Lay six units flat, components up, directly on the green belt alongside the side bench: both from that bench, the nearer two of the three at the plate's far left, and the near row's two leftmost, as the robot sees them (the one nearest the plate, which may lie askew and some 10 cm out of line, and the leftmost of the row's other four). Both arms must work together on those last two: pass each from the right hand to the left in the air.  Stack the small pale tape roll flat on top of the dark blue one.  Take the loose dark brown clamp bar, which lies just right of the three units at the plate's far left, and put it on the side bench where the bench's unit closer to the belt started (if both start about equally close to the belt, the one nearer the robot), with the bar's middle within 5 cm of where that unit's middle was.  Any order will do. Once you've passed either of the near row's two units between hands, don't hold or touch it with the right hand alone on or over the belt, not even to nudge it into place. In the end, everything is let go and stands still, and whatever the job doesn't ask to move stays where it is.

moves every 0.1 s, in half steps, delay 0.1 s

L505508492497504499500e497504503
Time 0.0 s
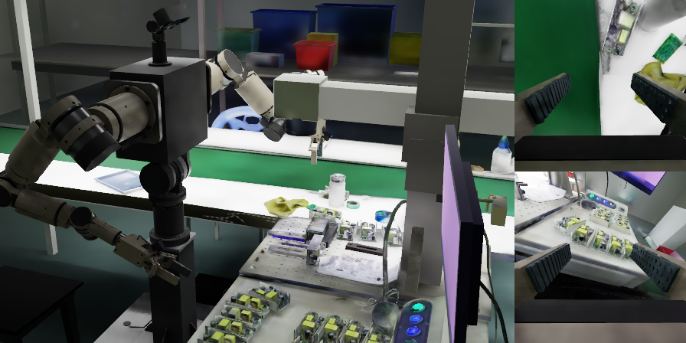C520 R455691574587537467477471407076e328651627 L554686780501600503466503406076e526650815

L520528473491512493500e489514510
L537550456486520484500e480524520
L547562449485528478500e475528526
L549560452487532475500e474528527
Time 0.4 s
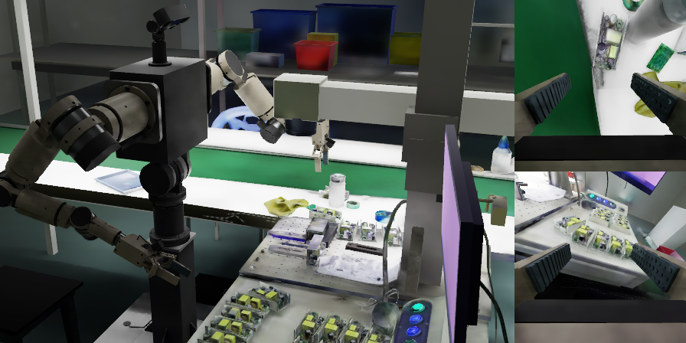C520 R455691574587537467477471407076e328651627 L562695771512599492452498412076e523654818

L541546461490530478500e477522523
L523528477495518487500e486512514
L508512493499506496500e494504507
hold
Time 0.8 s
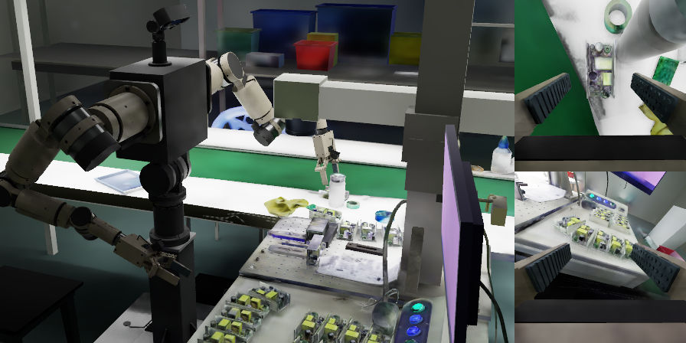C520 R455691574587537467477471407076e328651627 L567702765521597484440500420076e519657822

hold
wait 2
L500508500
L500514500
L500514500
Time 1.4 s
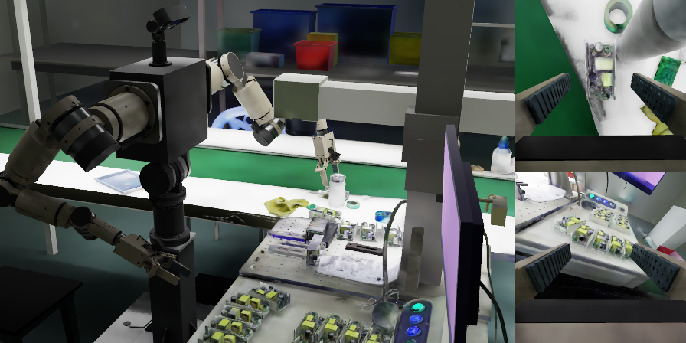C520 R455691574587537467477471407076e328651627 L568703765521597484440500420076e519657822

L500514500500502500500
L500514500
L501512502
L501510502
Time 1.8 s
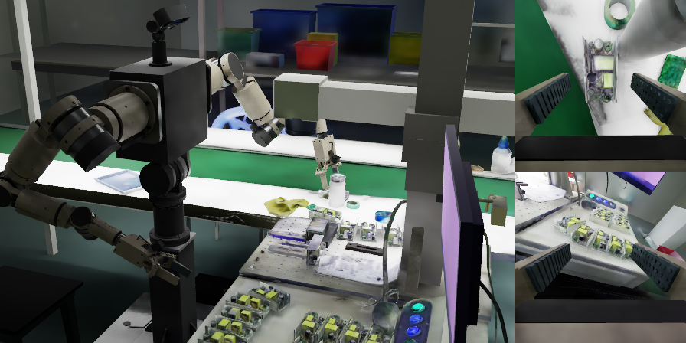C520 R455691574587537467477471407076e328651627 L568706765521597484439500421076e518659823

L500510500
L500510500
L500508500499502498500
L500508500
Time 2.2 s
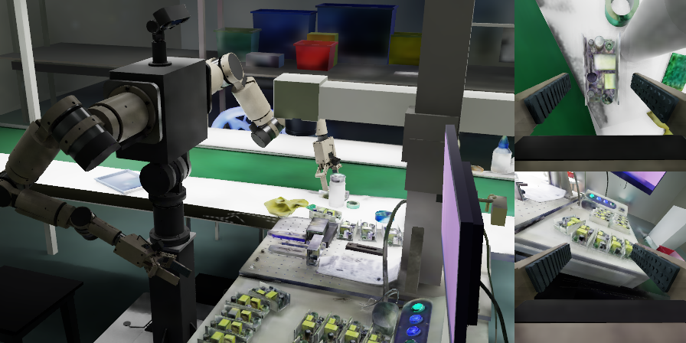C520 R455691574587537467477471407076e328651627 L568708765521596484439500421076e517659823

L498508501
L498506501
L500504500
L500504500
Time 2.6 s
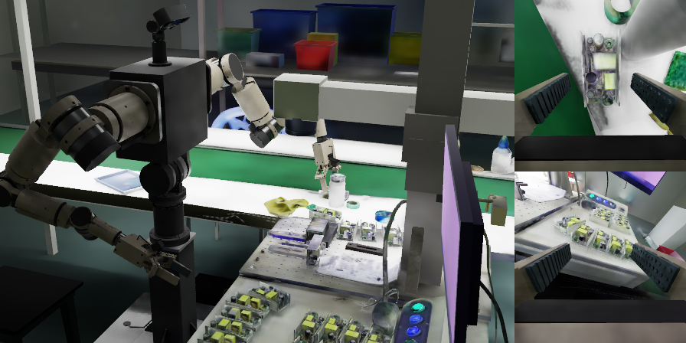C520 R455691574587537467477471407076e328651627 L568709765521596484439500421076e516660824

L500504500
L500506500
L500506500
L500506500
